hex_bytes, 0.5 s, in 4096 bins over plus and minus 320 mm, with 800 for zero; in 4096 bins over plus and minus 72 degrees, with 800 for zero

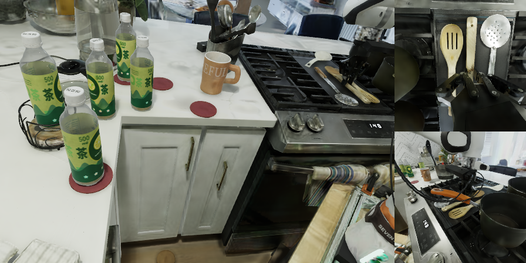R 705 416 949, 2 98 -19, -99 0 -13, 23. Camera 461, 10 63 77, 99 -15 0

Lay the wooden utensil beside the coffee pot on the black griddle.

7FD7FF7FB800800800FFB
